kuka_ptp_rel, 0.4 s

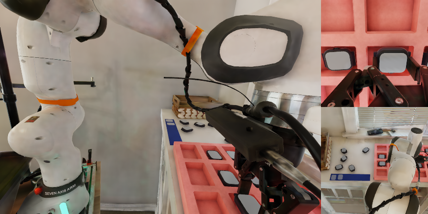R joints -11 0 -32 -117 -1 117 -20, 403 -372 54, -2 -1 -100, 38 93 -1, 52. Camera 150 -474 286, 39 89 -26, 92 -38 7

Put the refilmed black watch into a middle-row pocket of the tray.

PTP_REL {A1 0.27, A2 -0.06, A3 -0.35, A4 -0.10, A5 -0.02, A6 0.05, A7 -0.05}
GRIP(11.8)
